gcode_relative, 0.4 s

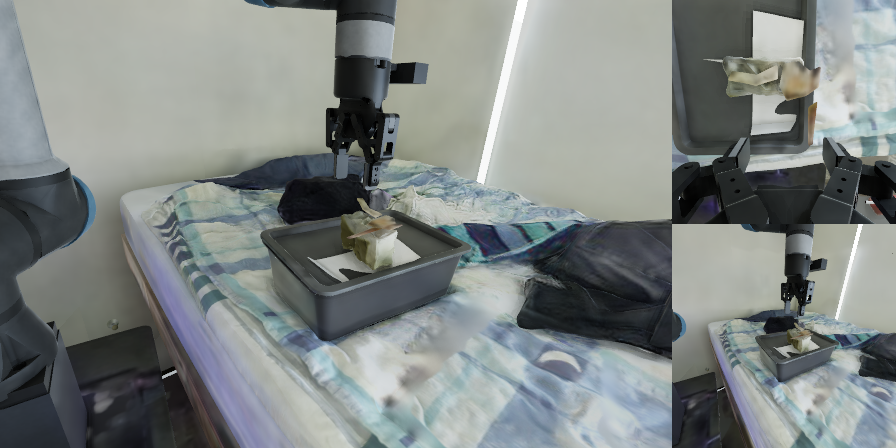R 484 -136 307, 0 -2 -100, 0 -100 2, 65. Camera 190 -513 422, 53 76 -38, 83 -56 6

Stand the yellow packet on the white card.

G91 G1 X-39.7 Y-0.3 Z11.8 A0.8 B-0.1 C-0.5 S84.8
